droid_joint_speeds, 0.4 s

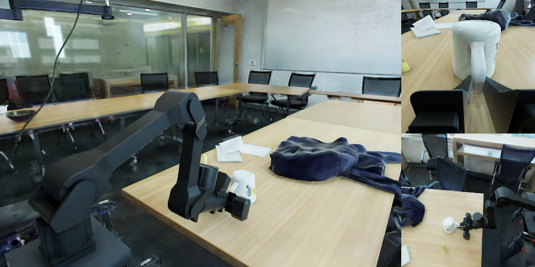R joints 3 161 58 82 0 0, 494 28 29, 93 5 -37, 6 -100 0, 12. Camera -100 -378 472, 71 64 -30, 67 -74 0

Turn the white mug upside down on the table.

[0.00, -0.01, 0.00, -0.03, 0.01, -0.01, 0.54]
